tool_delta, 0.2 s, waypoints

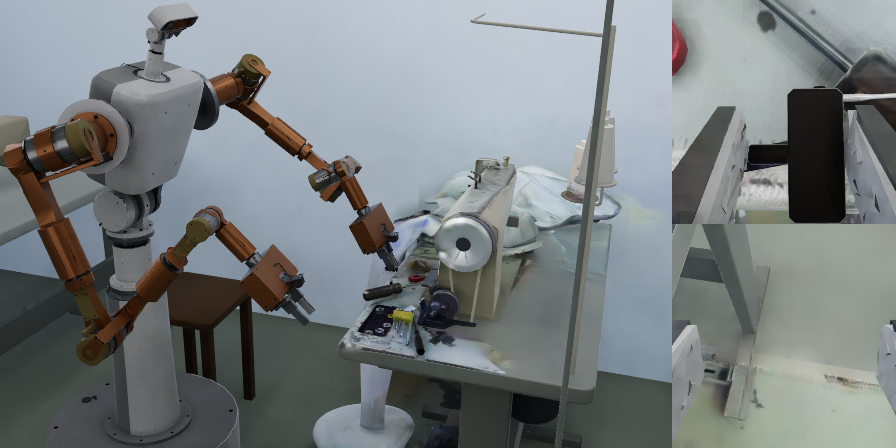R -64 733 1456, 68 72 -13, -18 -1 -98, 43. L 146 790 1859, 47 87 -18, -35 -1 -94, 23. Camera 858, 0 34 94, 100 0 0

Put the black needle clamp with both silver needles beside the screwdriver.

R500499500500502500499 L482429522500500500491
